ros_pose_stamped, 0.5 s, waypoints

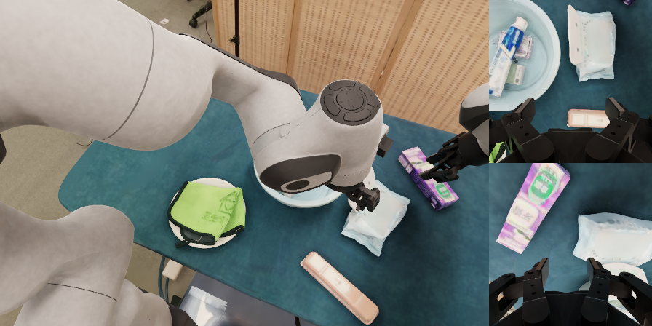R 588 -237 148, 7 36 -93, -99 16 -1, 47. L 380 -50 220, 21 -14 -97, -28 -96 8, 85. Camera 6 -4 823, 50 23 -83, 41 -91 0
right_pose: {position: {x: 0.5885, y: -0.2366, z: 0.1476}, orientation: {x: -0.637, y: 0.748, z: 0.119, w: 0.146}}
right_gripper: {position: 0.0472}
left_pose: {position: {x: 0.3805, y: -0.0497, z: 0.2201}, orientation: {x: 0.982, y: -0.136, z: 0.116, w: 0.056}}
left_gripper: {position: 0.0850}

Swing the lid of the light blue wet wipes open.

right_pose: {position: {x: 0.5349, y: -0.2667, z: 0.2017}, orientation: {x: -0.635, y: 0.749, z: 0.123, w: 0.144}}
right_gripper: {position: 0.0850}
left_pose: {position: {x: 0.3808, y: -0.0504, z: 0.2199}, orientation: {x: 0.982, y: -0.137, z: 0.114, w: 0.059}}
